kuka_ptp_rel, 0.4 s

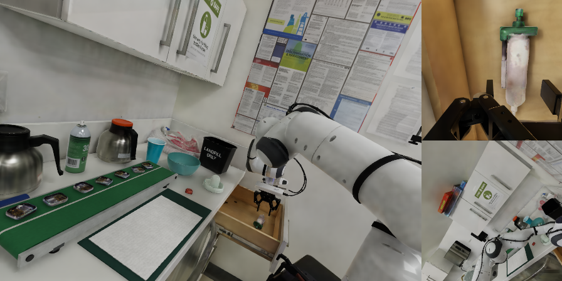R joints -1 77 -53 -84 61 125 -1, 479 -461 -98, -13 -4 -99, 93 35 -14, 59. Camera 35 532 432, 69 -69 -23, -63 -72 29

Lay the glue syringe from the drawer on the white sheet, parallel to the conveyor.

PTP_REL {A1 -1.91, A2 2.77, A3 2.17, A4 3.02, A5 -0.08, A6 1.89, A7 0.99}
GRIP(58.2)
